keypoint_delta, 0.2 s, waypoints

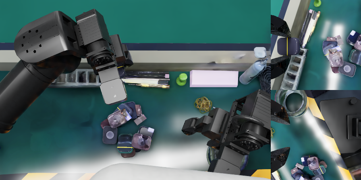R 160 745 107, -20 98 0, -89 -19 42, 56. L -54 752 298, 9 99 11, -96 11 -26, 44. Camera 864, 0 95 30, 100 0 0

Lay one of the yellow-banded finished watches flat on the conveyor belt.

R497500499495500501503502497 L502498574506498478474506488
